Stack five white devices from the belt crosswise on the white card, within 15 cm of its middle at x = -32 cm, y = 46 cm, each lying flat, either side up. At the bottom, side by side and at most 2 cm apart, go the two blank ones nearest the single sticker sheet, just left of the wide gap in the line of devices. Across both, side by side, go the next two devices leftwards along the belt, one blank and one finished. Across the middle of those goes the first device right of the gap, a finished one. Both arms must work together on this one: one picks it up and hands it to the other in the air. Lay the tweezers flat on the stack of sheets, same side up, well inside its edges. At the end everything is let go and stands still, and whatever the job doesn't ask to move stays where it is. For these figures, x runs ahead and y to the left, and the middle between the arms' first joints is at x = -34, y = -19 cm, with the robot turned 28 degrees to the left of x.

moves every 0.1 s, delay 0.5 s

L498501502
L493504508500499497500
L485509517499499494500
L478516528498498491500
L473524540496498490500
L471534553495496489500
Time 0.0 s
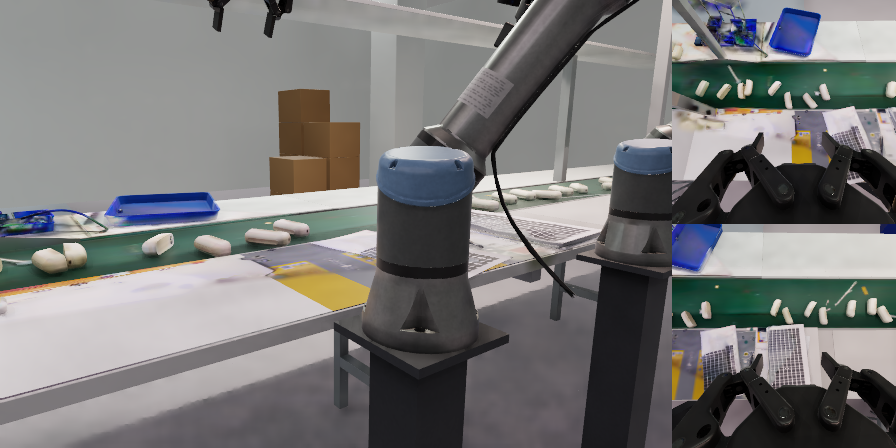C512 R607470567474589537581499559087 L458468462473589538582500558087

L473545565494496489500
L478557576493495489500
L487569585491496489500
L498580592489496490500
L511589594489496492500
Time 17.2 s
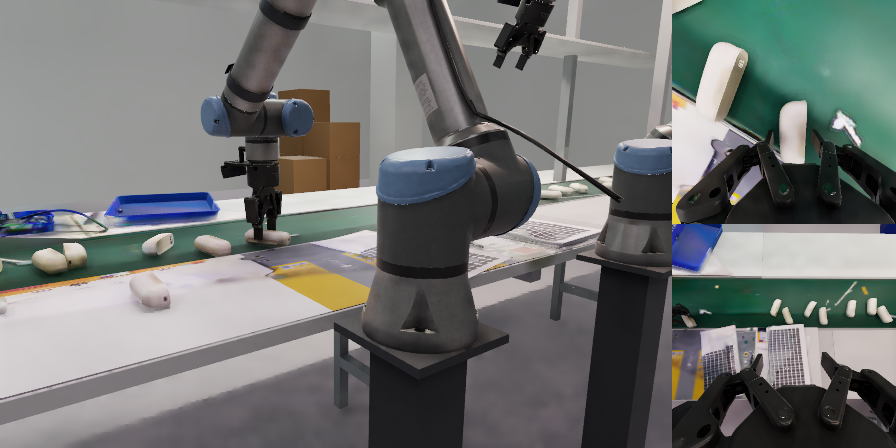C512 R607470567474589537581499559087 L457569525500600500534500594061

L500500499500500500461
L500500499499500500461
L501495499499500500461
L501489499
L500484500
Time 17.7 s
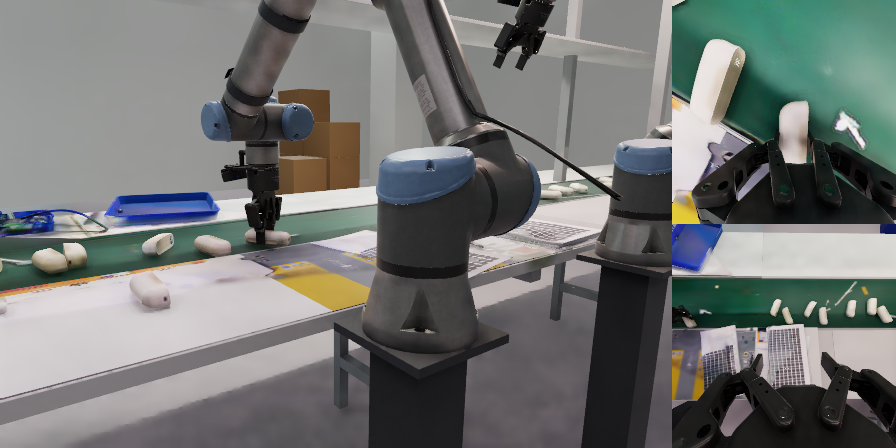C512 R607470567474589537581499559087 L457570525500600500535500594039

L499482501
L499482501
L499482501
L500482501
L500483501
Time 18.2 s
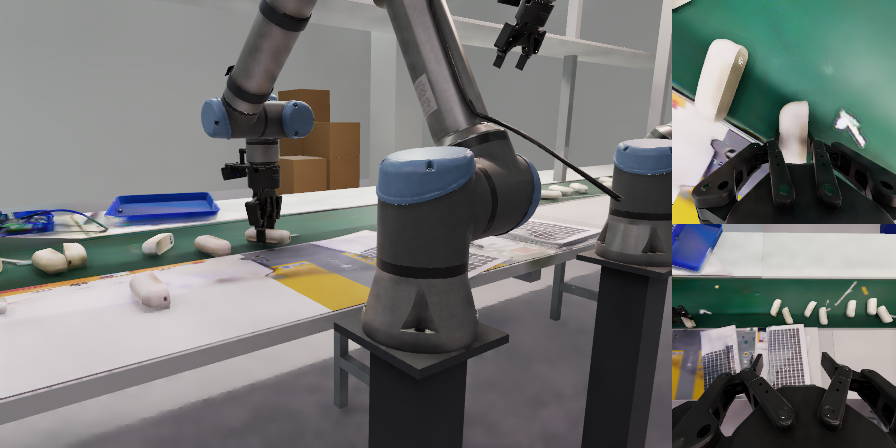C512 R607470567474589537581499559087 L458568524500600499535501594039

L499488501
L499494501
L500498501
hold
hold
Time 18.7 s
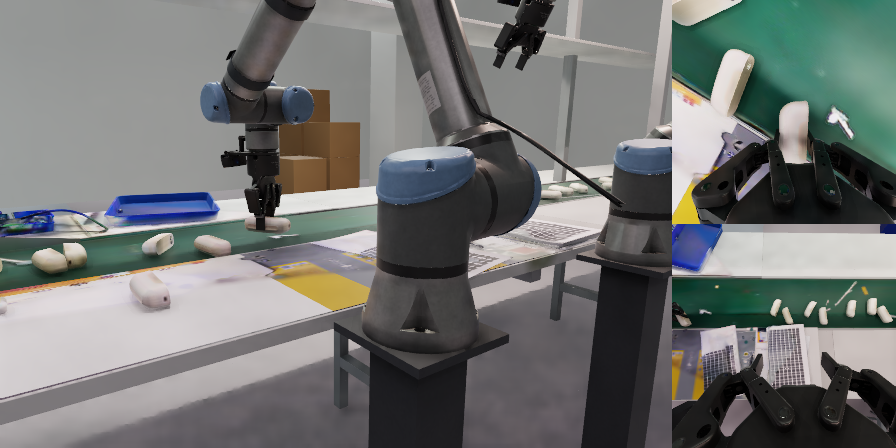C512 R607470567474589537581499559087 L458561524500600499535501594039

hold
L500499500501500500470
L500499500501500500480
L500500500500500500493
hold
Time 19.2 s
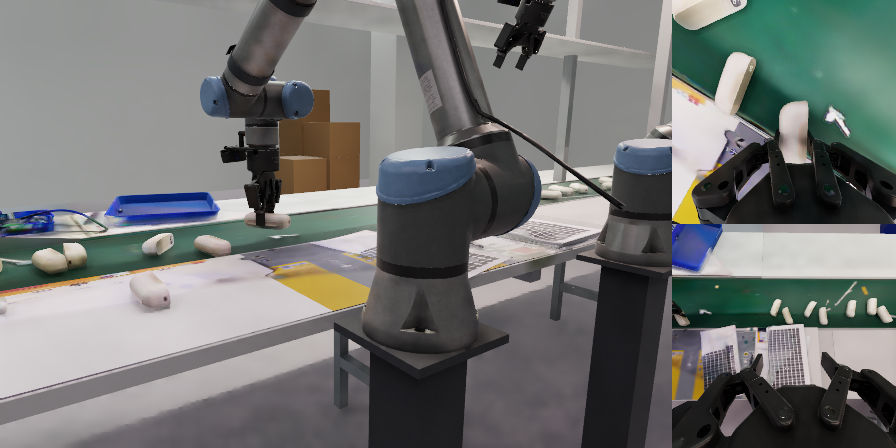C512 R607470567474589537581499559087 L458559525500600499535501594030

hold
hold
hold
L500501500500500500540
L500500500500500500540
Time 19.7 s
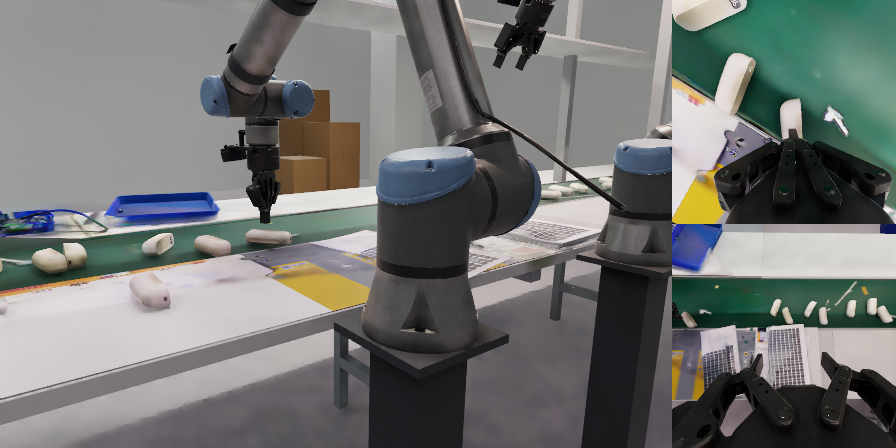C512 R607470567474589537581499559087 L457559525500600500535500594000

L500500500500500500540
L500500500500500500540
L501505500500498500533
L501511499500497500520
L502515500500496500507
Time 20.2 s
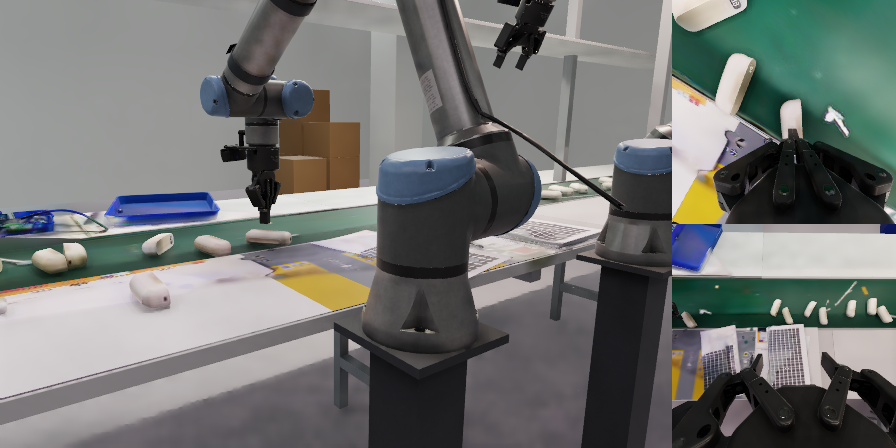C512 R607470567474589537581499559087 L458559525500600500535500594015

L502515500500497500500
L502514500500497500500
L501514500500497500500
L500514500
L500515500
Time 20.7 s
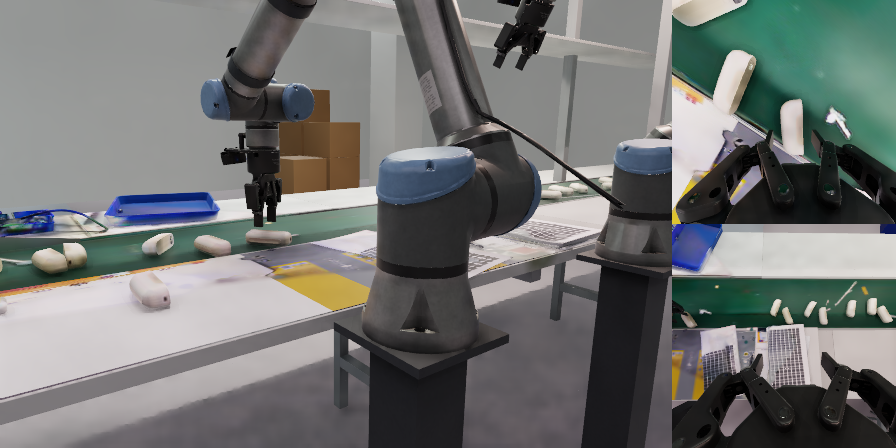C512 R607470567474589537581499559087 L458562524500600500532500595061

L500512500
L500509500
L500504500500500500460
L500502500500500500460
L500500500500500500460
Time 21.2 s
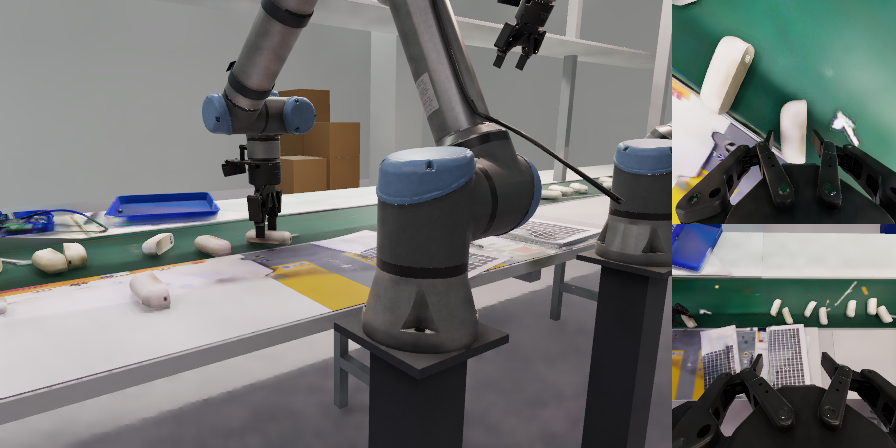C512 R607470567474589537581499559087 L458569524500600500528500596061

L500500500500500500460
L500500500500500500461
L500499500500500500461
L500494500500500500461
L500488500
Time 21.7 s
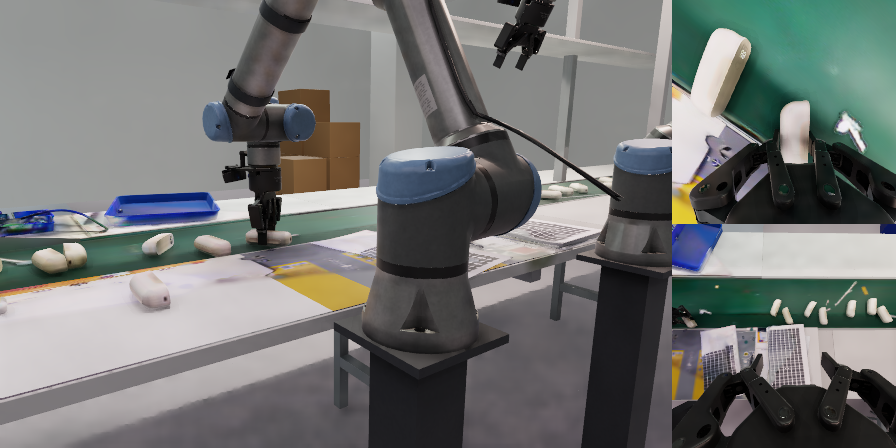C512 R607470567474589537581499559087 L458571524500600500528500596039

L499483501
L499482501
L499482501
L499482501
L499482501
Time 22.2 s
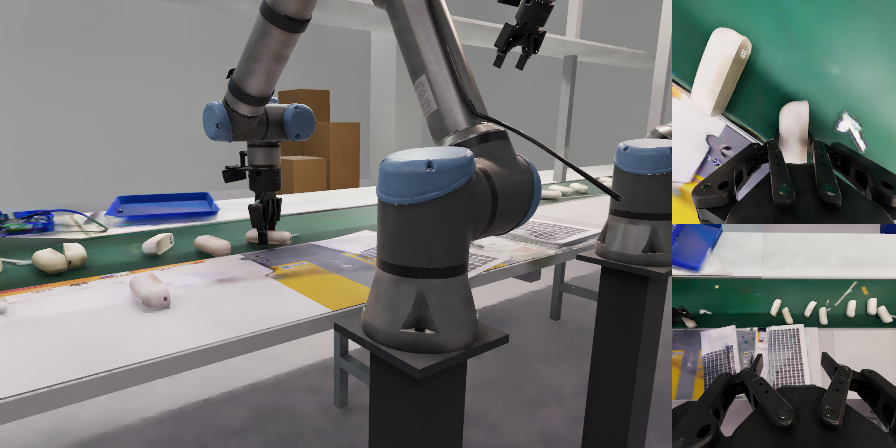C512 R607470567474589537581499559087 L459570524501600499528501596039

L499482501
L499488501
L499493501
L500498501
L500498501
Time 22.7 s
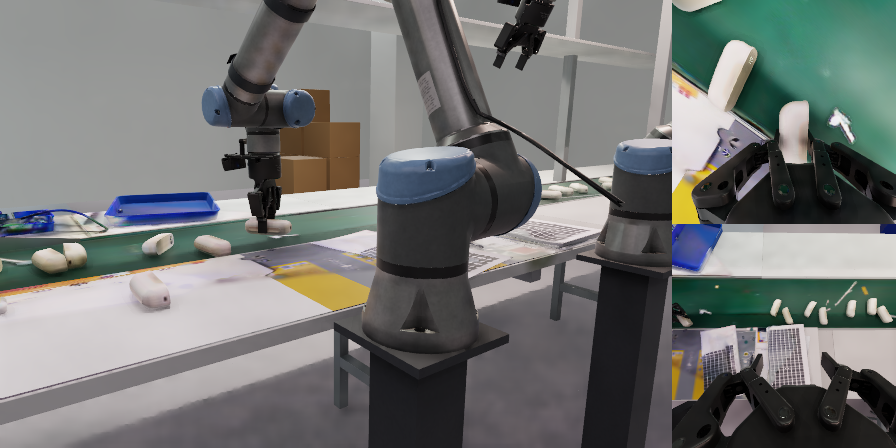C512 R607470567474589537581499559087 L458563524501600499528501596039

L500498501
L499498500
L499498500
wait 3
L498500498
L494499492500502500490
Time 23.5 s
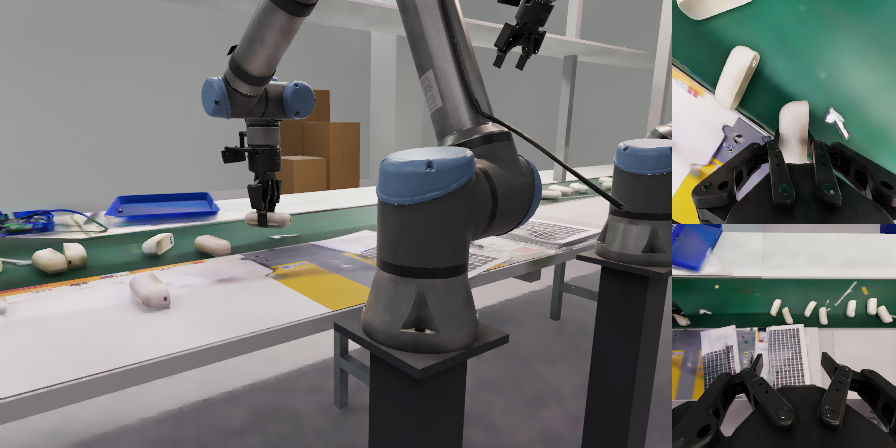C512 R607470567474589537581499559087 L458560525500600499528500596039

L487498483500504500490
L481497472500506500490
L475497464500508500490
L472497456500509500490
L470497449500511500490
L471497443500512500490
L472497438500513500490
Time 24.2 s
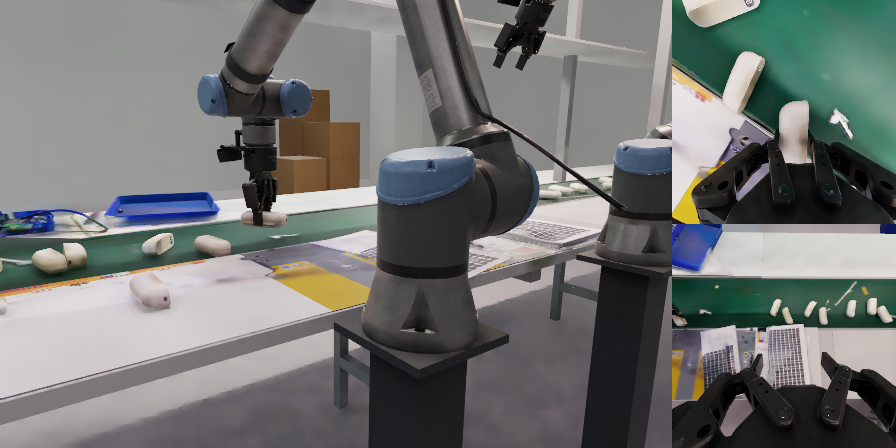C512 R607470567474589537581499559087 L454559519500600500532500595039

L475497435500513500490
L478498433500514500490
L483499432500514500490
L487500433500514500490
L491500435500514500490
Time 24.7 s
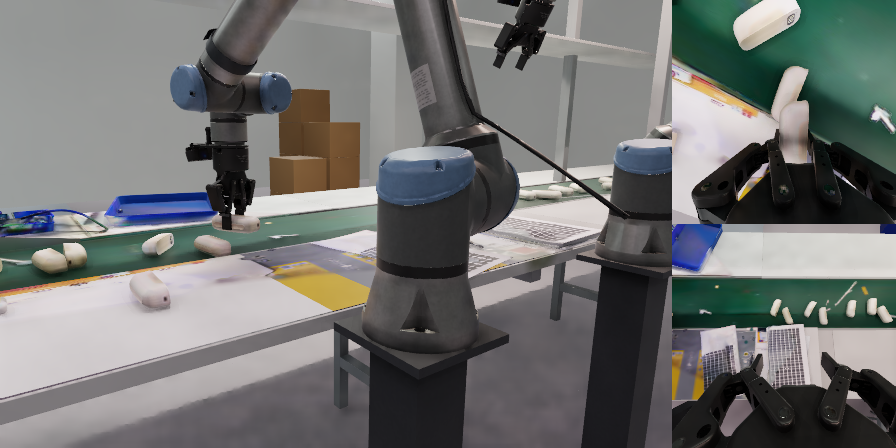C512 R607470567474589537581499559087 L441557496500600500548500588039

L495501439500514500490
L499502443500513500490
L502503449500512500490
L503503455500510500490
L504503463500509500490
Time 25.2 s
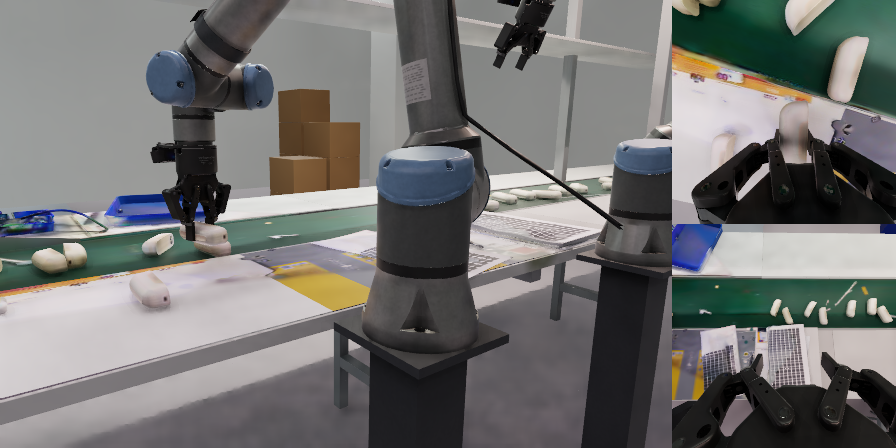C512 R607470567474589537581499559087 L433556466500600500566500575039

L505503470500507500490
L505502478500506500490
L503502487500503500490
L501501495
hold
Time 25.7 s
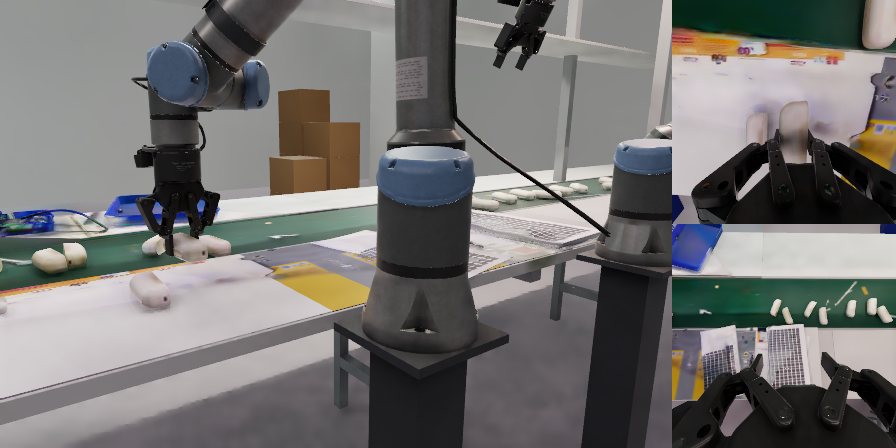C512 R607470567474589537581499559087 L433557443500600500579500562039

hold
hold
hold
L501506500
L501510500
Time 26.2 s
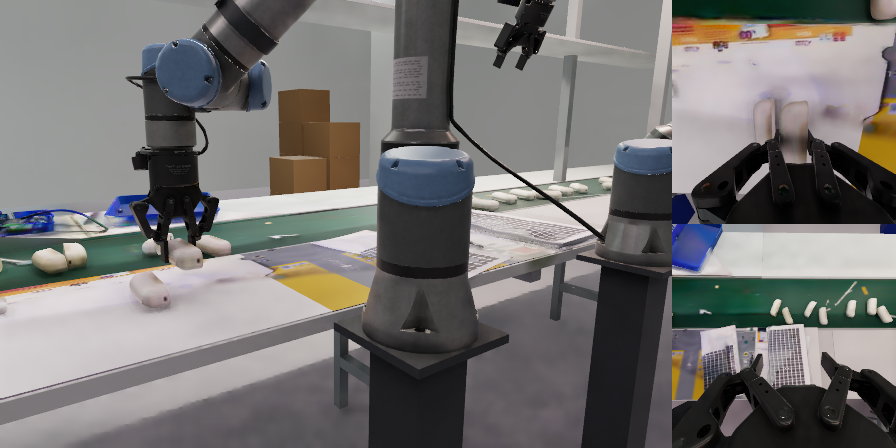C512 R607470567474589537581499559087 L434557438500600500582500558039

L500514500
L500513500
L500514500
L500514500
L500514500
L500513500
L501511500
L500509500
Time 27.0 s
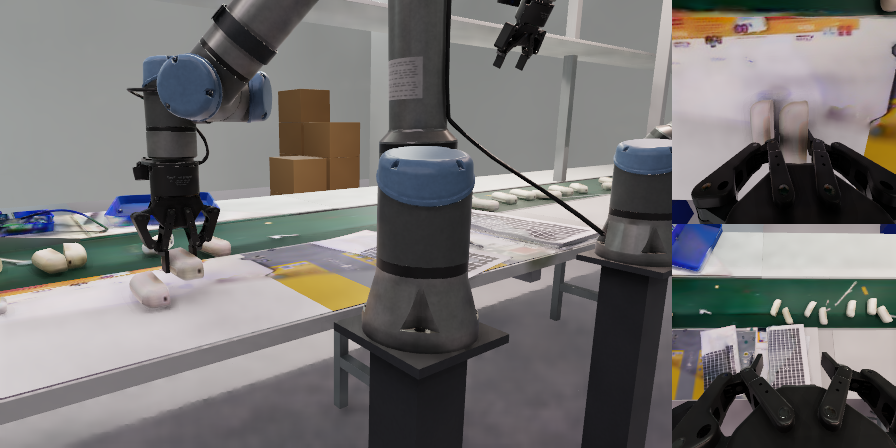C512 R607470567474589537581499559087 L434562438500600500582500558039

L501505500500500500514
L501502500500500500506
L501500500500500500506
L500500501
L500494501
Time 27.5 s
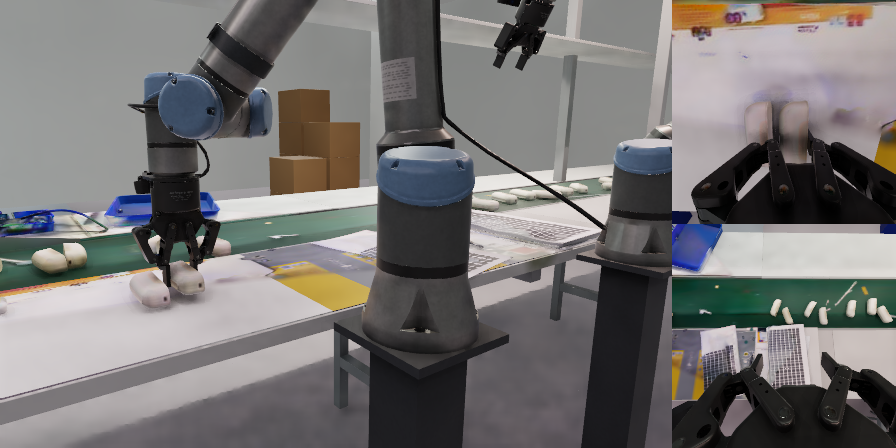C512 R607470567474589537581499559087 L434568438500600500582500558039

L500488501
L500483500
L500483500
L500483500
L499484500
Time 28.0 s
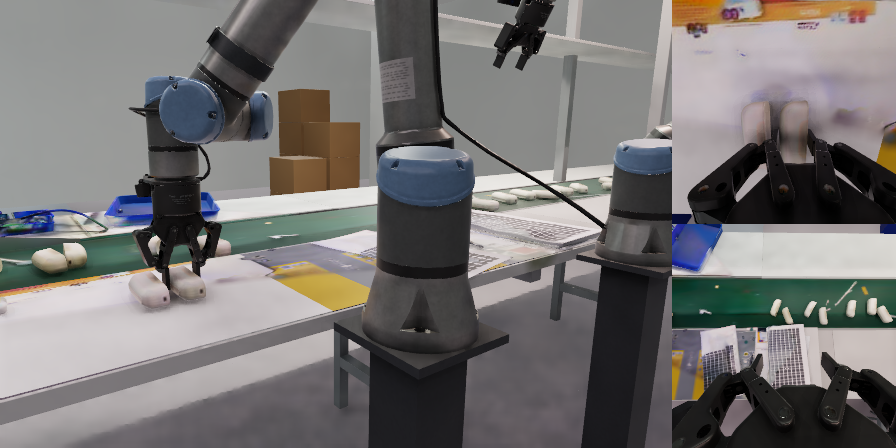C512 R607470567474589537581499559087 L435568438500600500582500558045

L499484500500500500516
L499484500500500500516
L499489500500500500515
L499494500
hold
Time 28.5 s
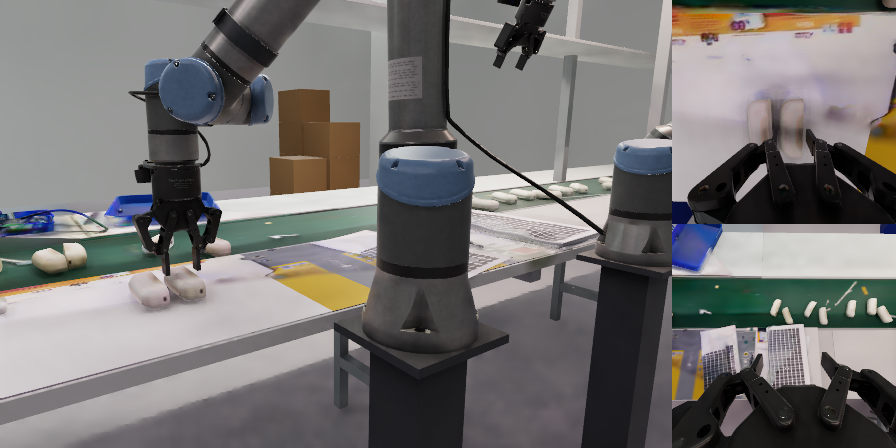C512 R607470567474589537581499559087 L435561438500600500582500558045

hold
hold
L497499506
L489498523500499500500
L480497549500497500500
